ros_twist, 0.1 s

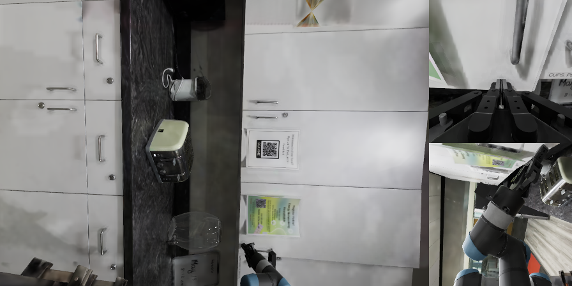R 423 -514 490, 63 -63 -45, -71 -70 -1, 1. Camera 194 561 394, 67 -73 -9, 8 -5 100

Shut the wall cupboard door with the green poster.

twist: {linear: {x: 0.005, y: -0.006, z: 0.001}, angular: {x: -0.04, y: 0.02, z: 0.05}}
gripper: {position: 0.000}
